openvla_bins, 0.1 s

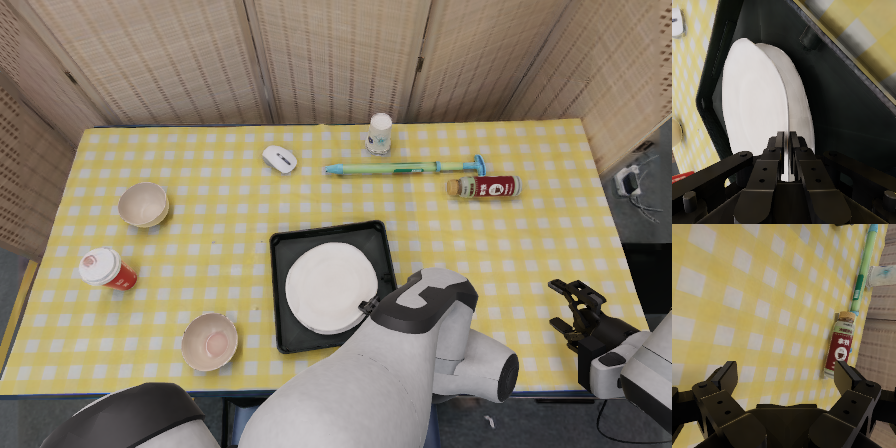R 427 155 727, -25 -32 91, -26 -89 -39, 85. L 68 182 796, -53 -10 84, 56 70 44, 5. Camera 857, -1 -41 -91

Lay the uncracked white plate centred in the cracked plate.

128 128 128 128 128 128 255 128 129 129 128 128 129 55
